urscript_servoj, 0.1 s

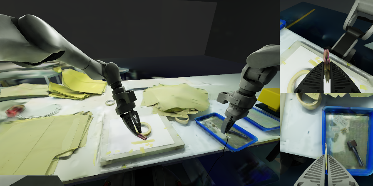R joints 47 -64 -147 -92 89 -68 17, 207 -440 87, 5 2 -100, 39 -92 0, 5. L joints -27 16 154 -66 -73 -41 -72, 173 34 121, -44 -41 -80, -68 73 0, 18. Base. Camera -243 23 553, 89 -1 -46, -1 -100 0
servoj([0.8227, -1.1206, -2.5708, -1.6022, 1.5564, -1.1794, 0.2923]) # right
rq_move(244) # right
servoj([-0.4752, 0.2787, 2.6918, -1.1534, -1.2823, -0.7116, -1.2508]) # left
rq_move(217) # left
set_base([0.000, 0.000, 0.0000])

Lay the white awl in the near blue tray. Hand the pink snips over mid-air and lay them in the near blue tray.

servoj([0.8514, -1.1031, -2.6340, -1.5875, 1.4686, -1.1295, 0.3940]) # right
rq_move(255) # right
servoj([-0.4676, 0.2577, 2.6773, -1.1514, -1.3291, -0.6431, -1.2263]) # left
rq_move(255) # left
set_base([0.000, 0.000, 0.0002])
